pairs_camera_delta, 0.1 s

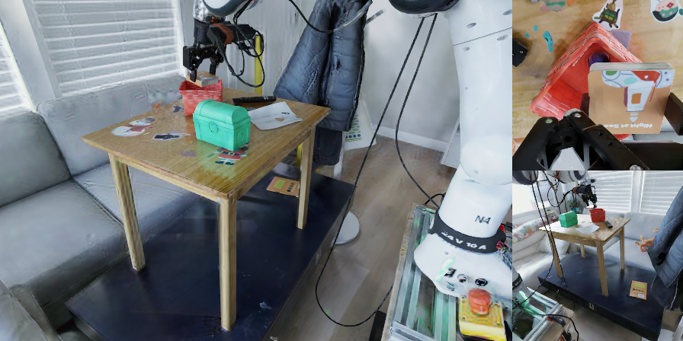R -163 -287 923, -21 72 66, -67 38 -64, 70. Camera 361, 1 -85 -52

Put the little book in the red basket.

position x=-11 y=-12 z=+18 rotation rx=-0.9 ry=-1.6 rz=-2.2 grip=-40
